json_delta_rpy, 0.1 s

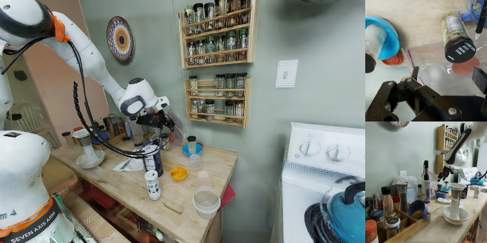R 605 -22 143, 47 -1 -88, 2 100 0, 80. Camera 8 -547 482, 77 53 -35, 54 -84 -9

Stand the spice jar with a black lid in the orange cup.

{"arm": {"position": {"x": 0.1, "y": 3.1, "z": -0.3}}}
